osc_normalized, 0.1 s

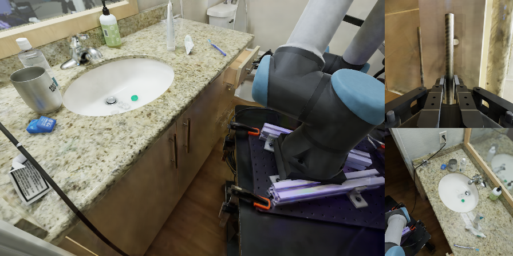R 74 -591 -80, 83 -35 -43, 39 -17 90, 12. Camera 297 349 372, 7 -69 -72, -99 -13 4

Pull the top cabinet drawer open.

[-0.032, 0.013, 0.000, 0.000, 0.000, 0.000, 0.87]
